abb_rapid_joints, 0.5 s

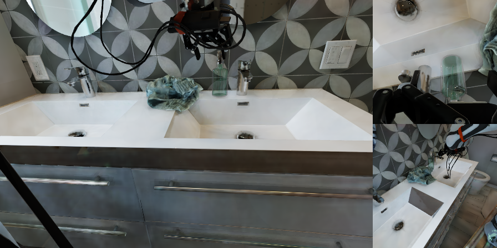R joints -4 -2 -6 -126 -1 153 -3, 632 -106 185, 46 -9 -89, 10 99 -4, 88. Camera 13 -276 270, 81 36 -45, 38 -92 -5
MoveAbsJ [-3.7,-1.7,-5.9,-126.4,-0.7,153.5,-3.1], vmax, fine, tool0;
g_MoveTo 88.0;

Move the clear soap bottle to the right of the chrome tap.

MoveAbsJ [-3.3,6.9,-4.0,-123.8,4.5,168.1,-4.5], vmax, fine, tool0;
